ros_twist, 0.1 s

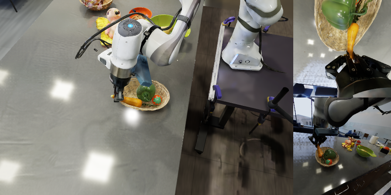R 534 -486 79, 9 -19 -98, 91 41 0, 17. Camera 987 -238 805, -55 -15 -82, -27 96 1

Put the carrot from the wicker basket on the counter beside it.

twist: {linear: {x: 0.000, y: 0.000, z: 0.000}, angular: {x: 0.00, y: 0.02, z: -0.02}}
gripper: {position: 0.000}
